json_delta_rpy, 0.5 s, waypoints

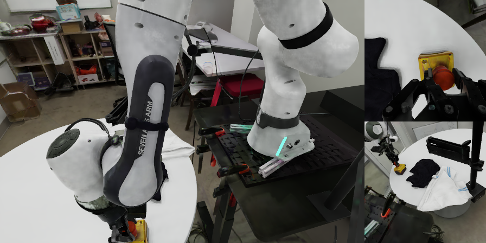R 497 153 88, -21 4 -98, 18 98 0, 38. Camera 421 446 659, -19 -78 -59, -97 23 0

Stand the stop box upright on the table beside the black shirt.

{"arm": {"position": {"x": -1.6, "y": -1.4, "z": -1.1}, "rotation": {"roll": -0.4, "pitch": -0.4, "yaw": -0.4}, "grip": 0.63}}
